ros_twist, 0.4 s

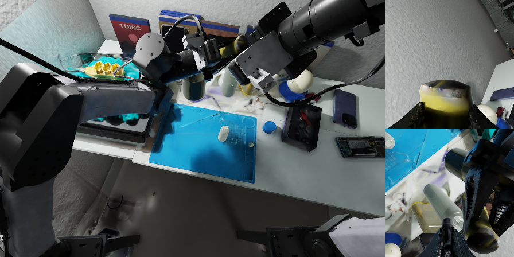R 331 -135 288, 42 28 -86, 60 62 50, 7. L 402 -120 264, 13 -96 26, -79 -26 -55, 30. Camera 48 -1 549, 47 -3 -88, -4 -100 2

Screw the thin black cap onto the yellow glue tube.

right_twist: {linear: {x: 0.048, y: 0.008, z: 0.042}, angular: {x: 0.08, y: -0.12, z: 0.02}}
right_gripper: {position: 0.000}
left_twist: {linear: {x: 0.000, y: 0.000, z: 0.000}, angular: {x: 0.00, y: 0.00, z: 0.00}}
left_gripper: {position: 0.000}
